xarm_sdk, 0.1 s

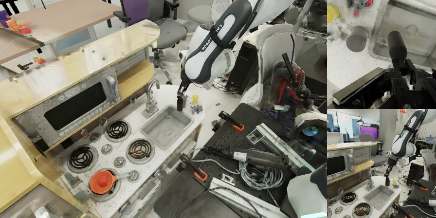R 576 -102 163, 20 10 -98, -35 94 2, 16. Camera 204 388 755, 46 -47 -75, -71 -70 0
arm.set_servo_cartesian([575.9, -102.3, 162.8, 178.8, 12.7, -159.7])
arm.set_gripper_position(156)

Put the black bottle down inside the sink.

arm.set_servo_cartesian([557.8, -88.6, 147.1, 179.8, 14.8, -150.1])
arm.set_gripper_position(0)
